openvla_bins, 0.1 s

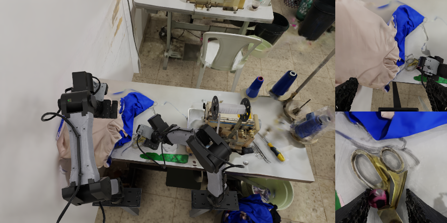R -110 154 1044, -57 29 77, 28 -81 51, 48. L -254 -3 790, -1 9 100, 100 3 1, 94. Camera 988, 3 -52 -85

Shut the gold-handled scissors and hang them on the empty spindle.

128 124 121 128 128 128 110 128 128 128 128 128 128 255
